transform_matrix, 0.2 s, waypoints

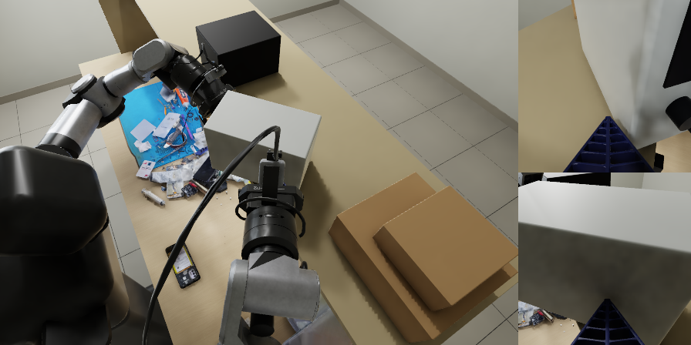R 461 -82 538, 50 81 -31, 85 -53 1, 0. L 488 130 477, 34 -89 -30, -93 -36 1, 0. Camera 261 -369 1060, 28 48 -83, 87 -49 1
right matrix: 0.157 0.850 0.502 0.461 0.268 -0.527 0.807 -0.082 0.950 0.008 -0.311 0.538; gripper: 0.000
left matrix: 0.115 -0.933 0.342 0.488 -0.282 -0.360 -0.889 0.130 0.952 0.006 -0.305 0.477; gripper: 0.000

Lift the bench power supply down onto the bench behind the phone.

right matrix: 0.159 0.850 0.502 0.464 0.268 -0.527 0.807 -0.083 0.950 0.006 -0.311 0.538
left matrix: 0.107 -0.938 0.329 0.481 -0.291 -0.346 -0.892 0.131 0.951 -0.001 -0.310 0.477
